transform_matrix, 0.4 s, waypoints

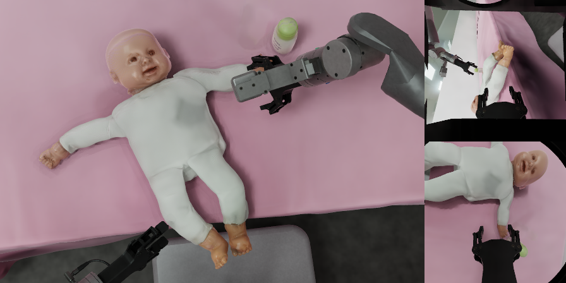R 467 -77 105, 15 45 -88, 94 20 27, 72. L 215 144 52, 52 -79 -32, -37 12 -92, 62. Camera 185 51 1018, 20 -3 -98, -13 -99 0
right matrix: -0.293 0.944 0.153 0.467 0.871 0.197 0.451 -0.077 0.395 0.265 -0.879 0.105; gripper: 0.072
left matrix: -0.767 -0.371 0.523 0.215 -0.599 0.123 -0.791 0.144 0.229 -0.921 -0.317 0.052; gripper: 0.062

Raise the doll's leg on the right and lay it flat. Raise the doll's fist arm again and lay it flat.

right matrix: -0.635 0.733 0.243 0.362 0.658 0.348 0.668 -0.082 0.405 0.584 -0.703 0.116
left matrix: -0.473 -0.697 0.538 0.261 -0.719 -0.047 -0.693 0.229 0.509 -0.715 -0.479 0.073; gripper: 0.060
